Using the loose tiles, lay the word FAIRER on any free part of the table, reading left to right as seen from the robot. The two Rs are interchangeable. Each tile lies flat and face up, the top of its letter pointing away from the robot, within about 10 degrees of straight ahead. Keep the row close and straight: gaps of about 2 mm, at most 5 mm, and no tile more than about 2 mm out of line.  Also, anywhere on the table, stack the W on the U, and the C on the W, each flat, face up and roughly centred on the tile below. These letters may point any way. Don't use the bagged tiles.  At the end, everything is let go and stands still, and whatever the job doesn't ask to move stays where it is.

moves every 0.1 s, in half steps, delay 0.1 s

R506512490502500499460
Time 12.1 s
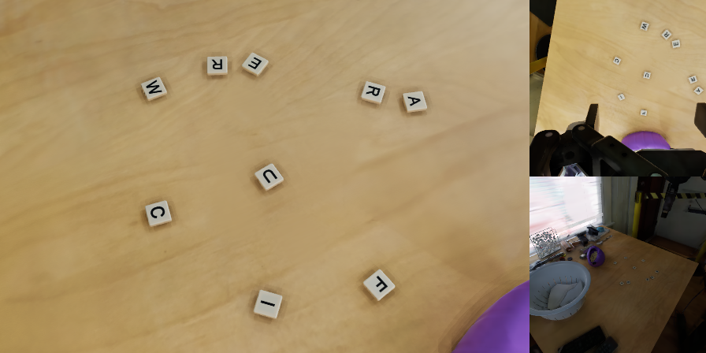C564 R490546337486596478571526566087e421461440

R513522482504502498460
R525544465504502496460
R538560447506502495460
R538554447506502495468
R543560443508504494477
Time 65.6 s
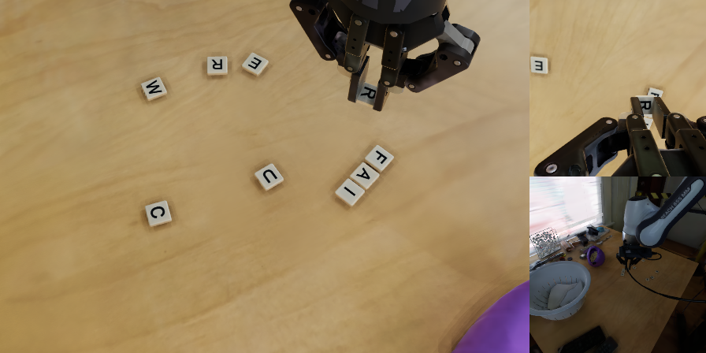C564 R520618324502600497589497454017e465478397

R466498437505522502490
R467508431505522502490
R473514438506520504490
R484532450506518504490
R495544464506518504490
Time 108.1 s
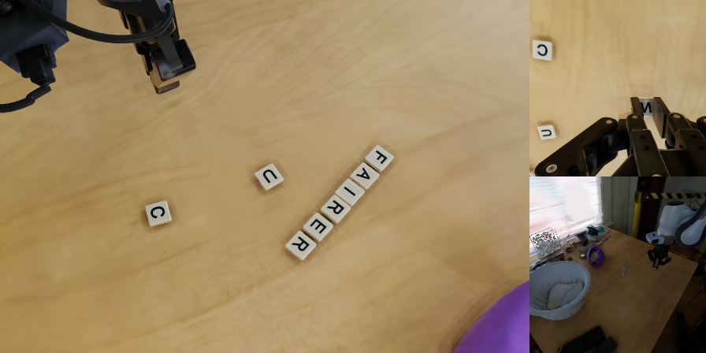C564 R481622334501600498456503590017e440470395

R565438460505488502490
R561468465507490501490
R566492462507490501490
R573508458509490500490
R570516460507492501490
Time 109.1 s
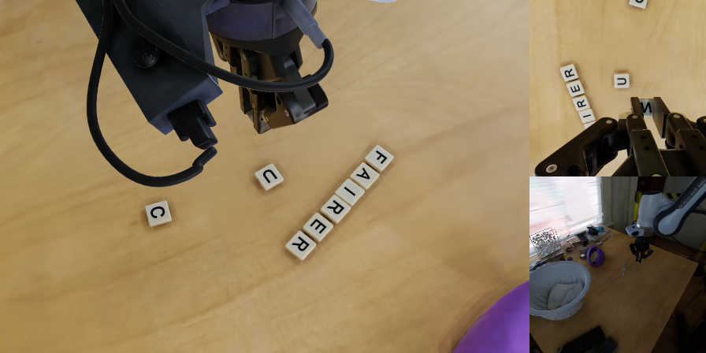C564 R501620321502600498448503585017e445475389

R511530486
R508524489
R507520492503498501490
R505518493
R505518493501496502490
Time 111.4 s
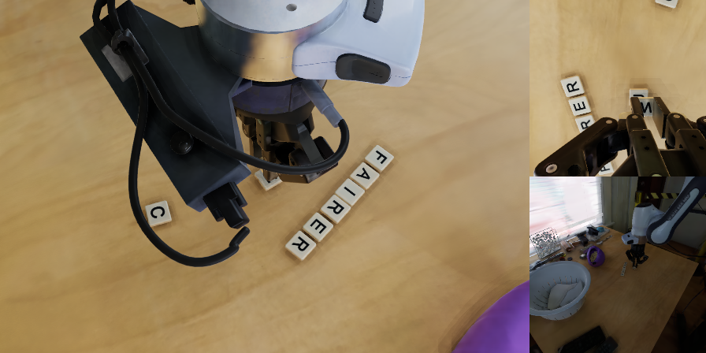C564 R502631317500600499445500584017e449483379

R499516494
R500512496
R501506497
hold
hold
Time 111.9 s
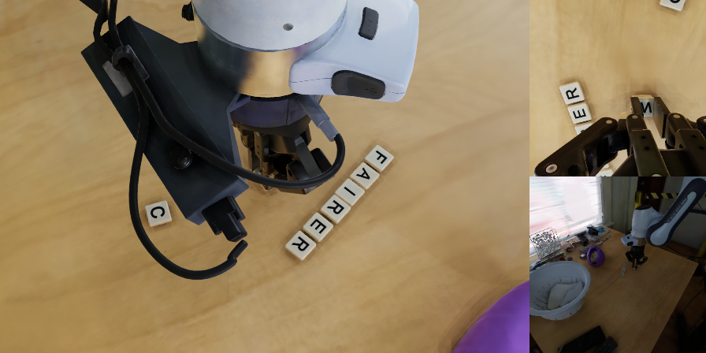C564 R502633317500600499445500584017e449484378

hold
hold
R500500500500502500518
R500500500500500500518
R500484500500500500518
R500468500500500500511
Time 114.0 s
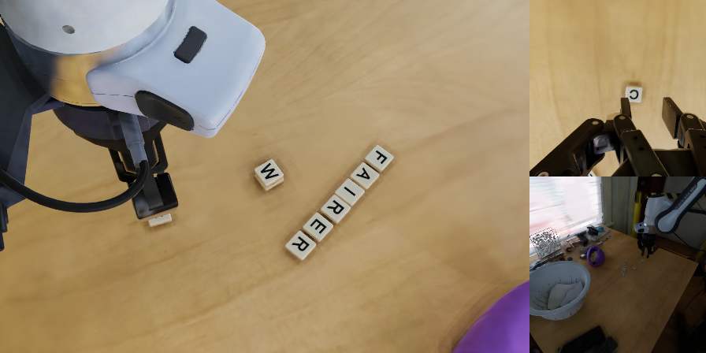C564 R478626309499600499466501594036e440478382

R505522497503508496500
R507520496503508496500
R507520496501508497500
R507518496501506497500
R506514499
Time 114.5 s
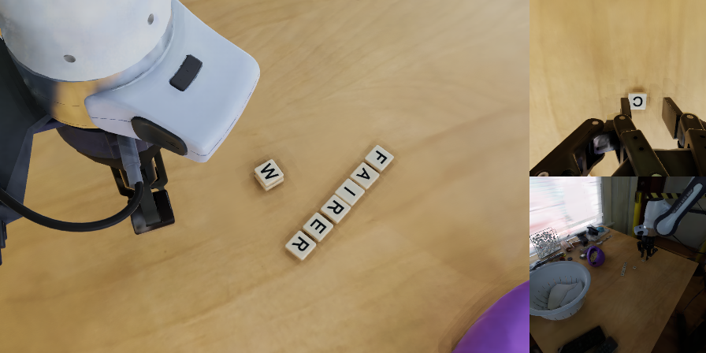C564 R478630308500600499470501595036e440480380

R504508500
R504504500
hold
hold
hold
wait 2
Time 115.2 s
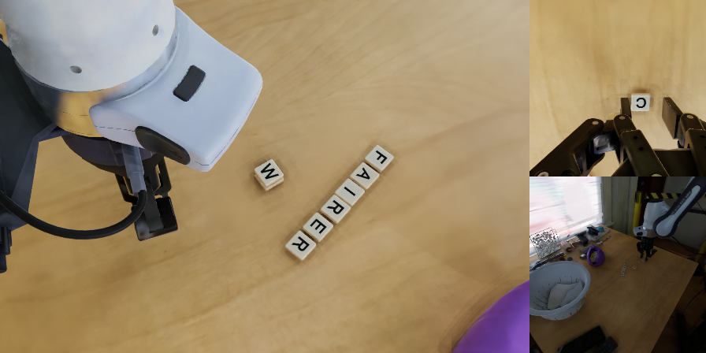C564 R479631308500600499471501596036e441481379

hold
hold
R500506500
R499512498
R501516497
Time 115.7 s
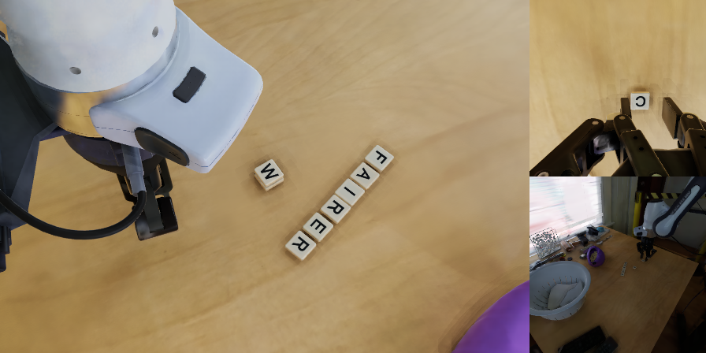C564 R479631309500600499471501596036e441482378

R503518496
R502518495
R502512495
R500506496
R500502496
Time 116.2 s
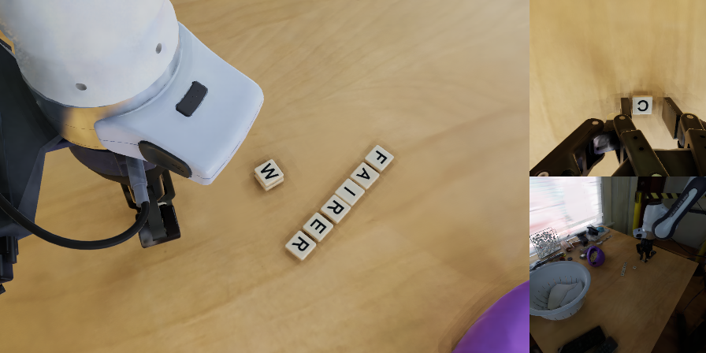C564 R479634308501600500472500596036e442483377

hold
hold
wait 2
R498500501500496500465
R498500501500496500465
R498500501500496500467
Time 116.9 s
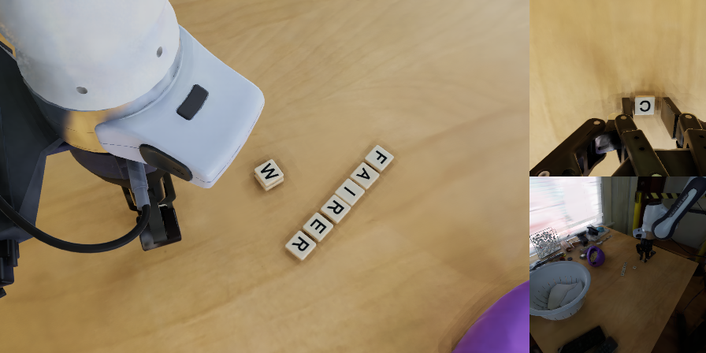C564 R479634308501600500471501596021e442483377

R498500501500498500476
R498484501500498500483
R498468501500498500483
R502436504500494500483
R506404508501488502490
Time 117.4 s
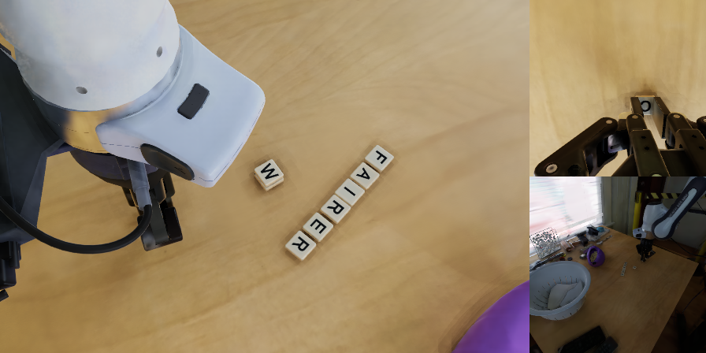C564 R480633307501600499470502595017e441482378

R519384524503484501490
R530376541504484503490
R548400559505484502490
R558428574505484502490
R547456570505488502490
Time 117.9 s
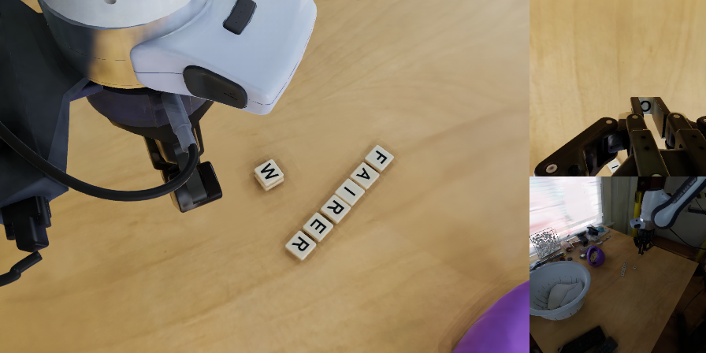C564 R488616309501600497459504591017e441476386

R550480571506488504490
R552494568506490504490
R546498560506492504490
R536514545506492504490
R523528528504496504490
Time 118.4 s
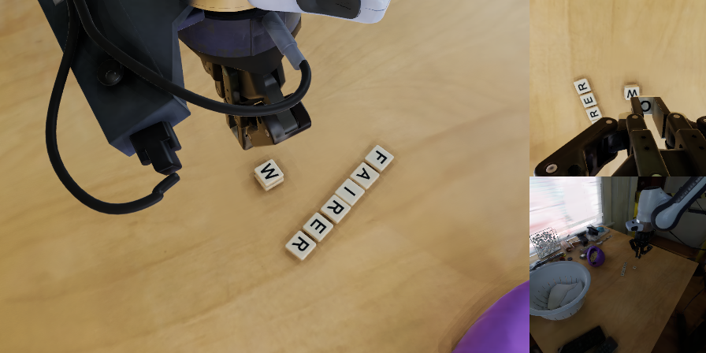C564 R500615318502600498450503587017e444474389

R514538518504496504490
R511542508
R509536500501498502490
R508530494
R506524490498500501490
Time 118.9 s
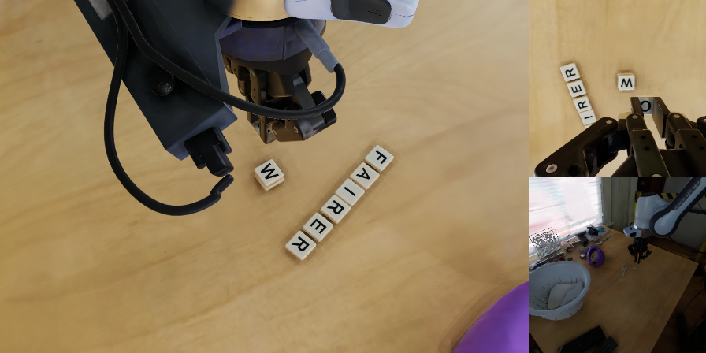C564 R502621320501600500447501585017e446476386

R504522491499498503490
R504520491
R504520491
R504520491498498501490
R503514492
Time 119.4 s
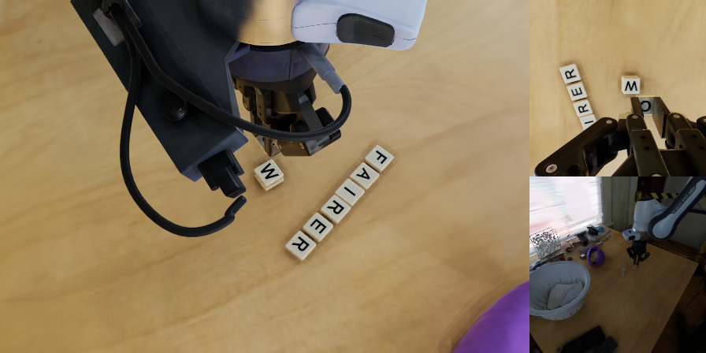C564 R503625319501600500445500584017e447479383

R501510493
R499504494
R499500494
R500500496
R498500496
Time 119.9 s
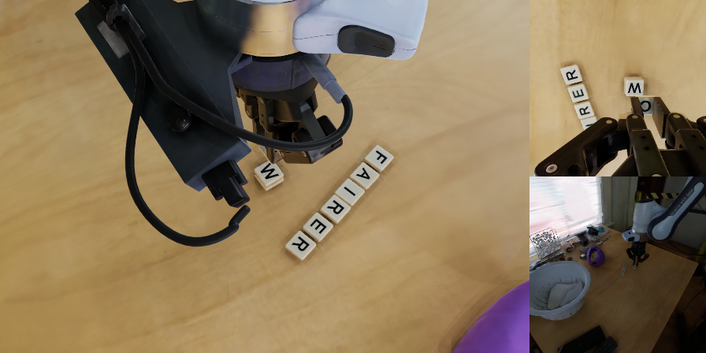C564 R503626319501600500445501583017e447480382

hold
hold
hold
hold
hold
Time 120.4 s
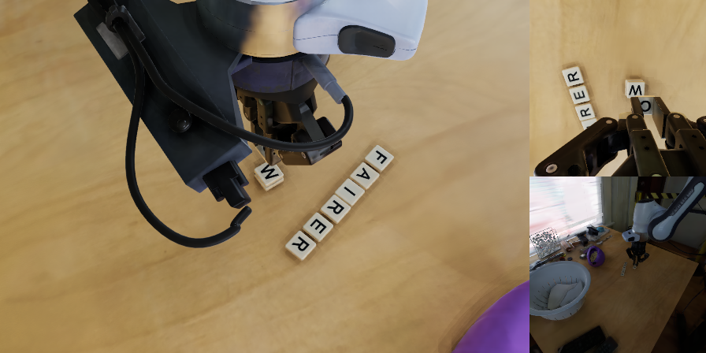C564 R503626319501600500445501583017e447480382

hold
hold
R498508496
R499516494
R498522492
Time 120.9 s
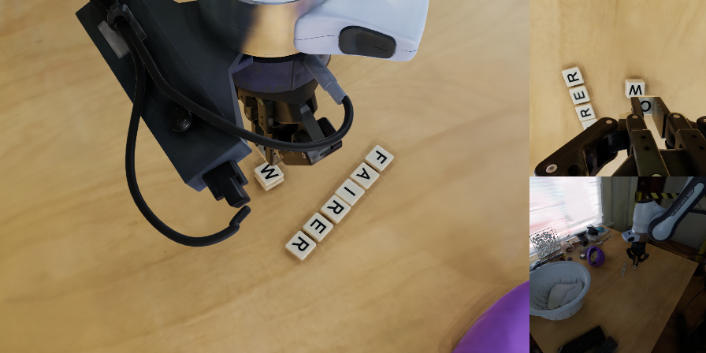C564 R502627318500600499445501584017e447480382

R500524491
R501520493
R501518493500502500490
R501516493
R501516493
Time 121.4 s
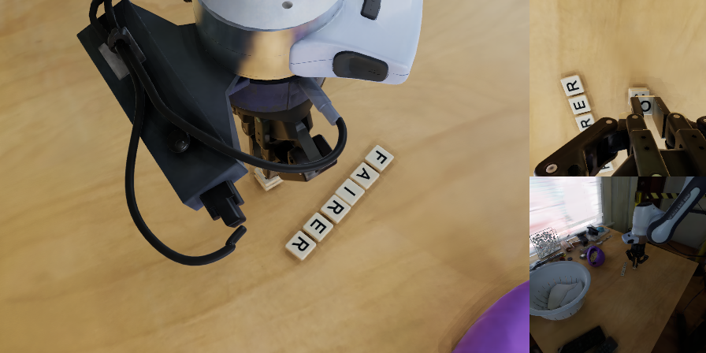C564 R502630317500600500446500584017e448482380

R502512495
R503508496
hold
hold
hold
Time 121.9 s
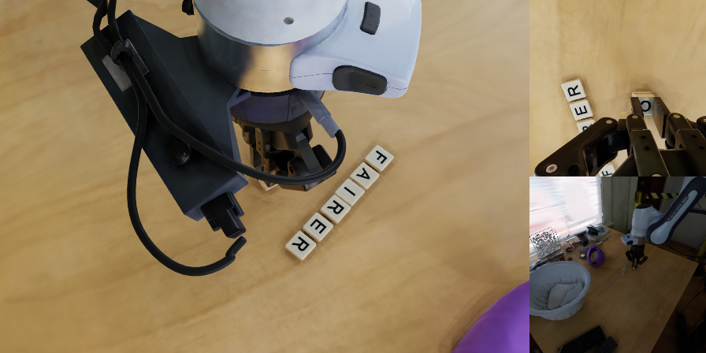C564 R502632317500600500446501584017e448484378

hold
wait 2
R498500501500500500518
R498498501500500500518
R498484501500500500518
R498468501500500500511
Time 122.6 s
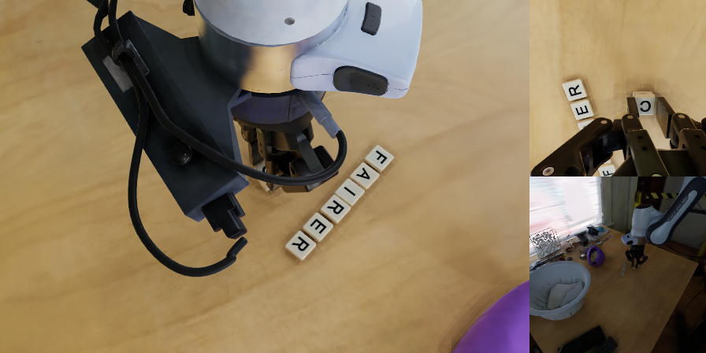C564 R502632317500600499446501584033e448483379

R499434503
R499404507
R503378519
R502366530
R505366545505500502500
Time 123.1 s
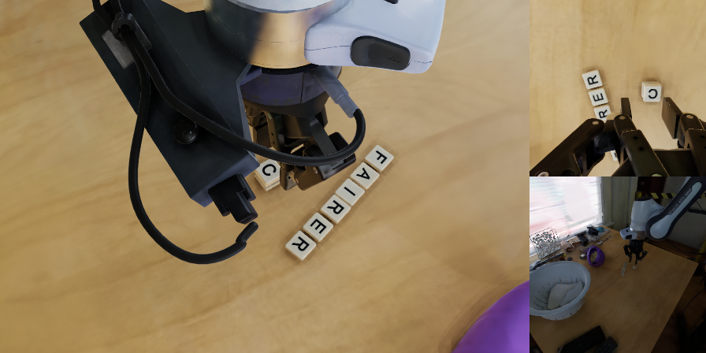C564 R506617314501600496447504585035e447478385

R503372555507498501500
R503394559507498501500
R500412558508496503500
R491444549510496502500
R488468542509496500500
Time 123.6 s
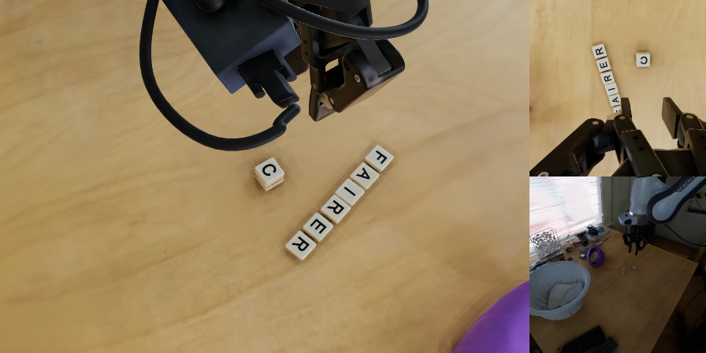C564 R509602318500600495447504585035e445471395

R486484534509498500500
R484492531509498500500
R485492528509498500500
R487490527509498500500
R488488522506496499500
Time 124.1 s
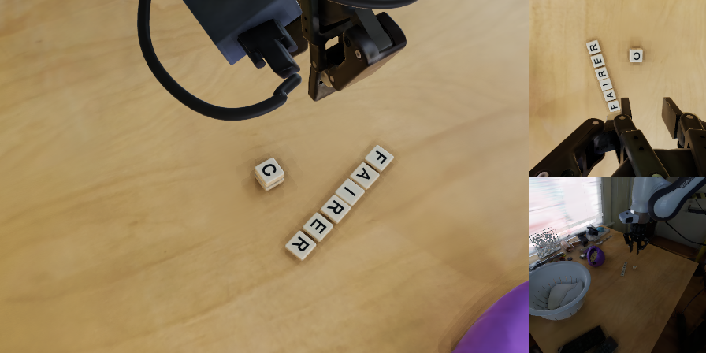C564 R508601320500600498447502585035e444470397

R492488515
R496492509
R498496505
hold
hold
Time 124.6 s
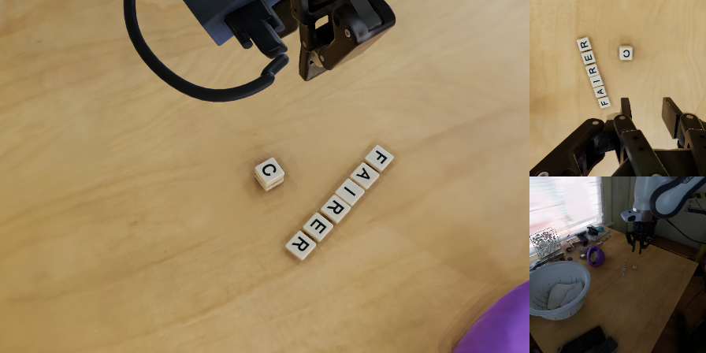C564 R507599323500600499446501584035e443468399

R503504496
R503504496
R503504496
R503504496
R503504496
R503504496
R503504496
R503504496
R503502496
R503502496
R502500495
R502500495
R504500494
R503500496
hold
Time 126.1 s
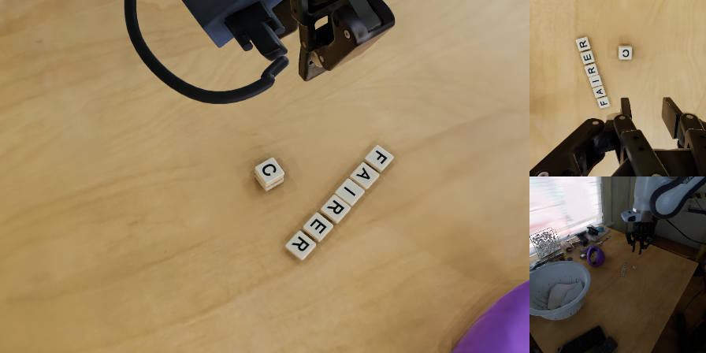C564 R507599323500600499446501584035e443469399

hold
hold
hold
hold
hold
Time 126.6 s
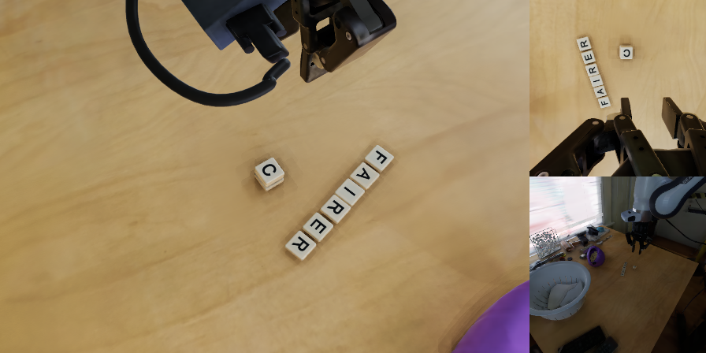C564 R507600322501600500446501584035e444469399

hold
hold
hold
hold
hold
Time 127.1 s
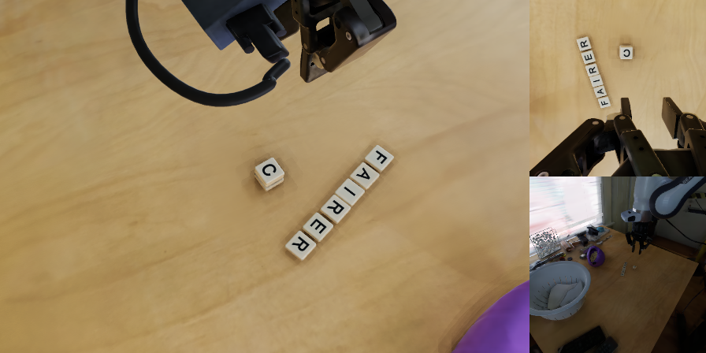C564 R507600322501600500446501584035e444469399

hold
hold
hold
hold
hold
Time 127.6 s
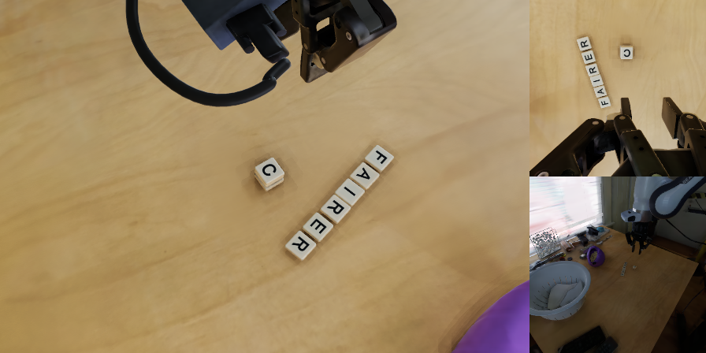C564 R507599322501600499446501584035e444469399

done
